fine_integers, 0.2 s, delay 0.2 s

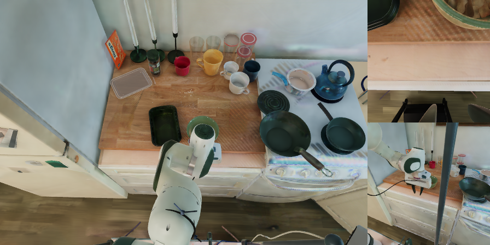R 410 -131 46, -8 6 -99, -2 -100 -6, 44. Camera 107 -83 1108, 45 0 -89, -1 -100 -1
41042,-13108,4633,-30781,242,1270,4414

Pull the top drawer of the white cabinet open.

41168,-19767,3302,-30749,-17,1790,4390
